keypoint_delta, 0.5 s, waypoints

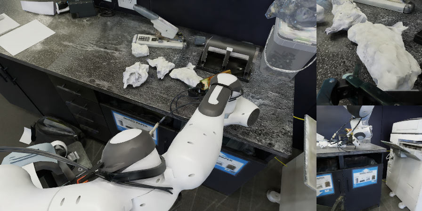R 182 717 638, -41 42 81, 89 0 45, 88. Camera 749, 0 81 58, 100 -1 0

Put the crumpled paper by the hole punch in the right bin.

R504505501543499525466497483
